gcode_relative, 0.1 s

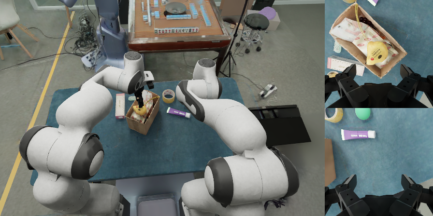R 437 -245 285, 0 0 -100, -41 -91 0, 85. L 506 62 280, 2 3 -100, -96 -29 -3, 85. Camera -129 -33 1147, 55 -4 -83, -5 -100 1

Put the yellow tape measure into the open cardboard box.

T2 G91 G1 X-0.5 Y-0.4 Z-1.0
